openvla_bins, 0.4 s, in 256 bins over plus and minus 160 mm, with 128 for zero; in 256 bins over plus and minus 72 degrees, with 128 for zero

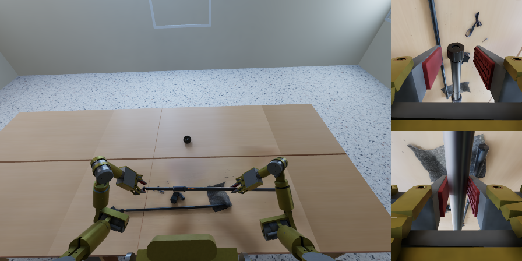R 230 355 1153, -54 56 62, 5 76 -65, 22. L -295 323 1078, 34 53 78, -4 -82 58, 41. Camera 1213, -3 -70 -71

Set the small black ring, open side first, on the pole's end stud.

128 128 128 128 128 128 0 125 130 129 130 165 103 125
